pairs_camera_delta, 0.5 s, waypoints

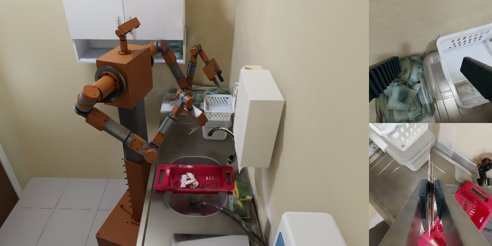R 94 -2 1622, 40 48 78, 62 48 -61, 10. L 247 -280 1963, 55 78 30, -34 54 -77, 88. Camera 1306, 0 -83 -56

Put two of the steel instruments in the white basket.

R: position x=+77 y=-140 z=+115 rotation rx=+5.2 ry=-7.4 rz=-13.5 grip=-10 | L: position x=+0 y=+0 z=+0 rotation rx=+0.0 ry=-0.1 rz=+0.0
